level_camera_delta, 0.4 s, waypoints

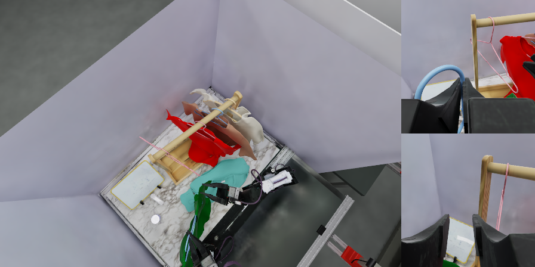R 14 920 2, -91 -35 22, 24 -1 97, 33. L -48 859 -171, -52 -19 83, 83 8 54, 5. Camera 1478, 0 96 27, 100 0 0

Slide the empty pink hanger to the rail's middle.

R414526614503532503505 L429475448503454504495
